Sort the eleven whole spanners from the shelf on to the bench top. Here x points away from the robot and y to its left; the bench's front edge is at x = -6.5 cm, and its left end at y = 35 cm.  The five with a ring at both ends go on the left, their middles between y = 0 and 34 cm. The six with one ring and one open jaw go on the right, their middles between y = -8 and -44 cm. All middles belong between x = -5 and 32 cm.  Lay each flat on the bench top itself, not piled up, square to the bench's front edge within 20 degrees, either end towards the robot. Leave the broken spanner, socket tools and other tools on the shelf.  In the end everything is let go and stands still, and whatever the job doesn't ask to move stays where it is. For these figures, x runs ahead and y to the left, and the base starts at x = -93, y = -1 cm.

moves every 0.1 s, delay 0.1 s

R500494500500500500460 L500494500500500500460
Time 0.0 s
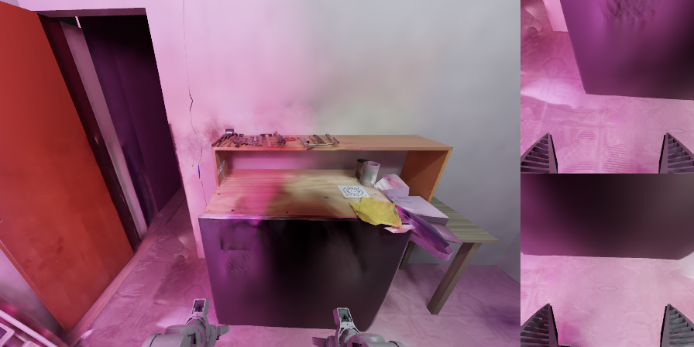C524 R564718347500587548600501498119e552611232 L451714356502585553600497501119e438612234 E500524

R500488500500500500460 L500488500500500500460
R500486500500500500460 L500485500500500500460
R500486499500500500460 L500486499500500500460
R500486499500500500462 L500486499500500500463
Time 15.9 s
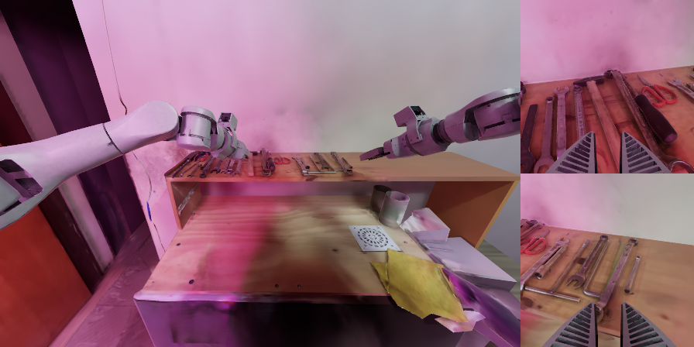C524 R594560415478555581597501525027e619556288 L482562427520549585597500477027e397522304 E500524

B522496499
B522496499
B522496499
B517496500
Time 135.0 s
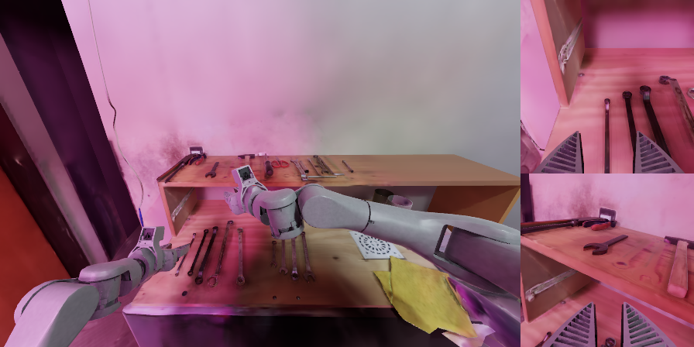C524 R474584400458535584586487549028e588570305 L423633385503555584600500497059e405599234 E500524

R566472510497508497500e546441497
R566472507496509499500e542447489
R564472505496510500500e536453484
R558474502496510501500e531461481
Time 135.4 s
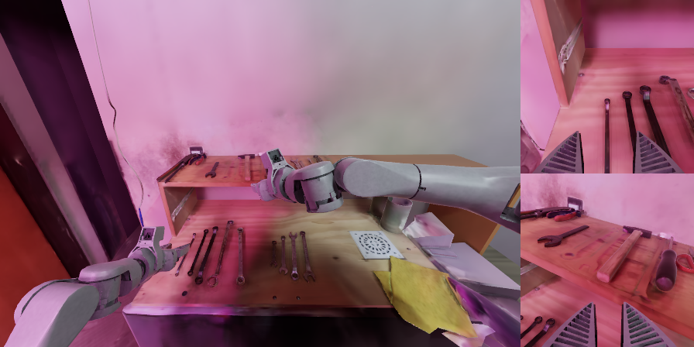C524 R499577401468543584590487541028e605548303 L423633385503555584600500497059e405599234 E500524

R549477500496509503500e525469481
R539481498497508503500e519477482
R528486498498506502500e513484487
R517491499499504502500e508491492
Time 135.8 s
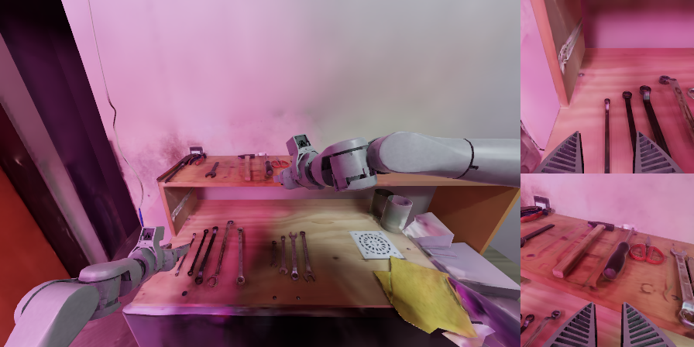C524 R516570399476548585595492532028e614537297 L423633385503555584600500497059e405599234 E500524

R508495500e504496496
R503499500
hold
hold
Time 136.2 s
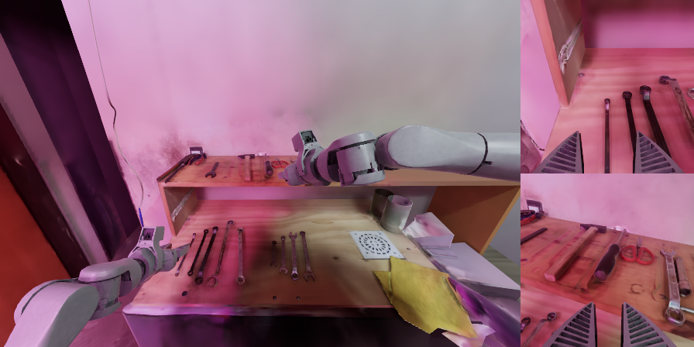C524 R519568399477548585595493529028e616535295 L423633385503555584600500497059e405599234 E500524

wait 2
R505501508500502501500e499499501
R519501528499507502500e497495505
R535498551499513504500e493490509
R545493561500516505500e492487510
R545488557502515504500e492487509
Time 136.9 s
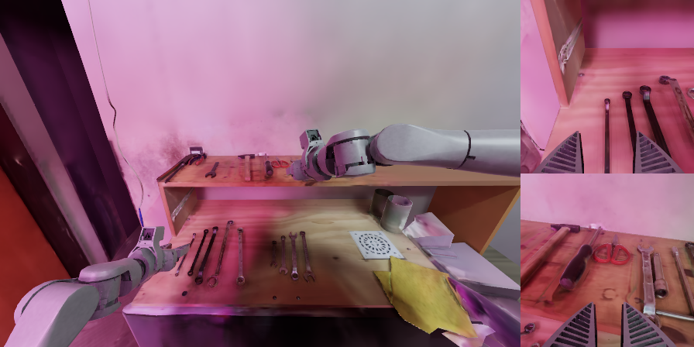C524 R531570412487549586599497516028e615533296 L423633385503555584600500497059e405599234 E500524

R532488539503510503500e495491506
R512492516502504501500e498495502
R501496504
R498499501
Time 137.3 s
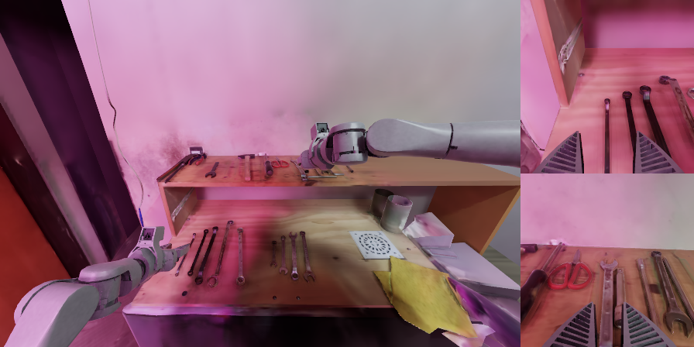C524 R542567425496547588600500504028e613530299 L423633385503555584600500497059e405599234 E500524

hold
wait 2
R500510504e499507501
R500530508e498521502
R499536507e497525501
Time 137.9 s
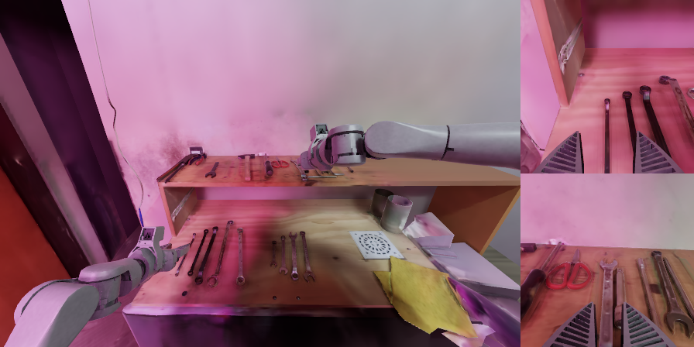C524 R542570426497546589600499504028e612531299 L423633385503555584600500497059e405599234 E500524

R498525502e499515500
R497508500
R497499501
R497499501
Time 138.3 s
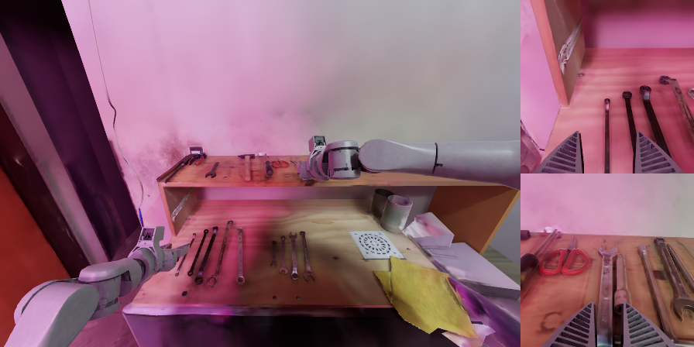C524 R542578427497547588600500504028e612536300 L423633385503555584600500497059e405599234 E500524

R498499500
R498499500
R498499500
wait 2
R499499500500499500494
R498499500500499500494
R500500500500500500475
R500500500500500500478
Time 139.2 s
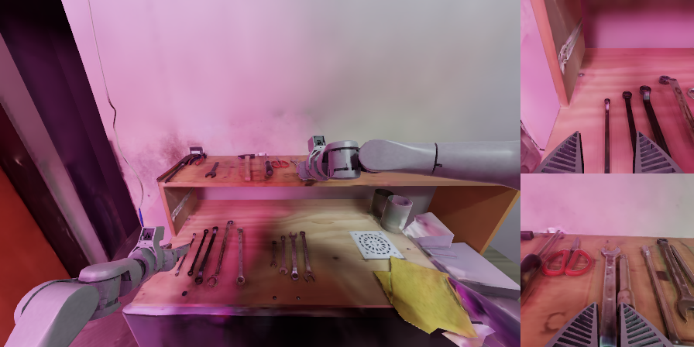C524 R541578427496547588600500505019e612536300 L423633385503555584600500497059e405599234 E500524

R500500500500500500485
R499500500500500500486
R499500500500500500486
R500494499
R500488498
R500484498
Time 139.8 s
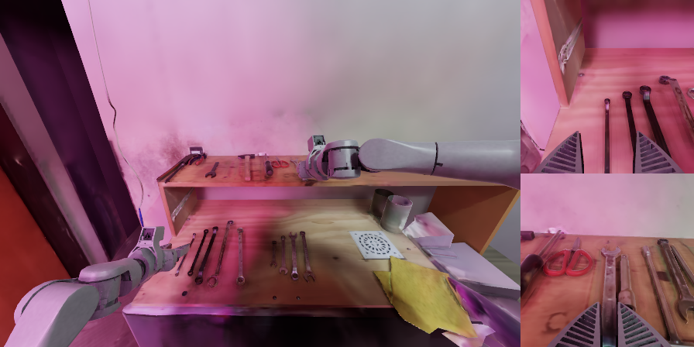C524 R541576427496547588600500505016e612536300 L423633385503555584600500497059e405599234 E500524

R502484498e502484499
R502484498e502482499
R500478500
R499479499
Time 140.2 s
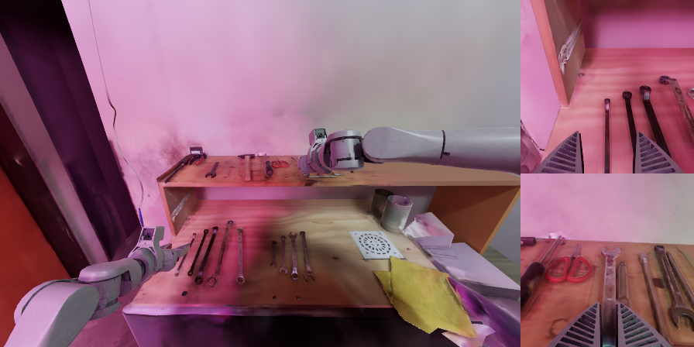C524 R541571426496547588600500504016e612531299 L423633385503555584600500497059e405599234 E500524

R500485497
R501489499
R501495500e501491499
R502499500e501492499
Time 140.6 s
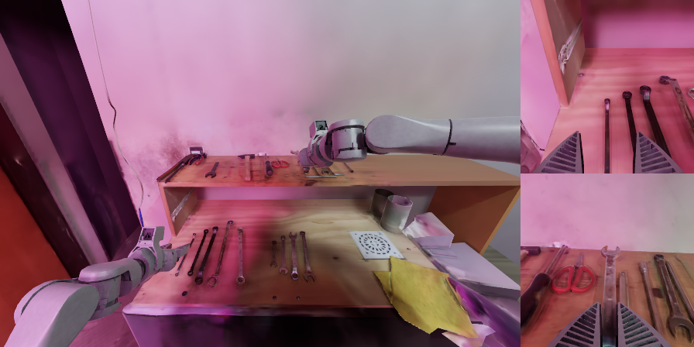C524 R541566425496547588600500505016e612528299 L423633385503555584600500497059e405599234 E500524

R499496501
R498497500
hold
hold
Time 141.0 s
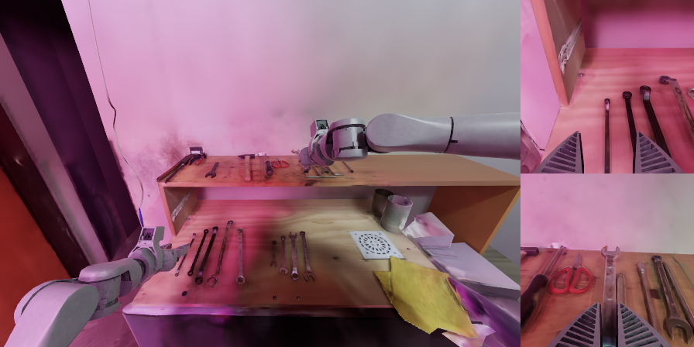C524 R541565425496546588600500504016e613527299 L423633385503555584600500497059e405599234 E500524

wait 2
R495501496499498501490e502501498
R482500484496492503490e507505493
R471498466494485506490e514511484
R467499447492480506490e521515475
R471499430491477505490e524515468
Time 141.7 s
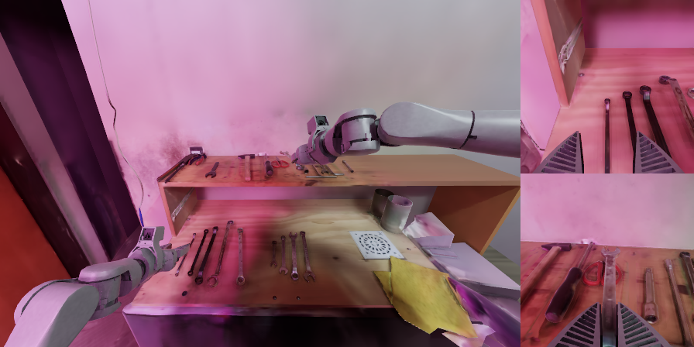C524 R530562416478550584598507521016e616529294 L423633385503555584600500497059e405599234 E500524

R479500418492475503490e525513462
R490507413492477499490e523510460
R500514417492481496490e518505463
R505516431493485495490e514503469
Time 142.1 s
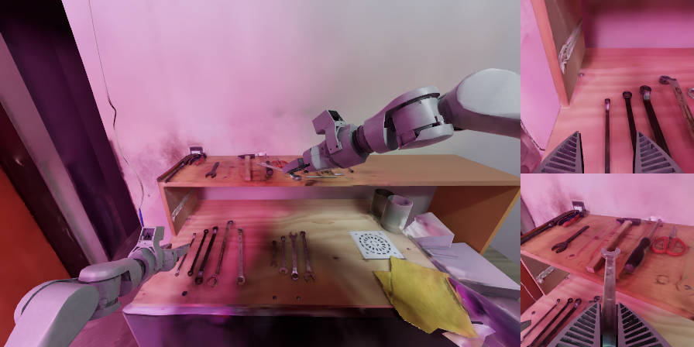C524 R519559382450556566584514552016e624533281 L423633385503555584600500497059e405599234 E500524

R508514456495492496490e508501479
R506510482498497498490e504501490
R503504496
R503502501
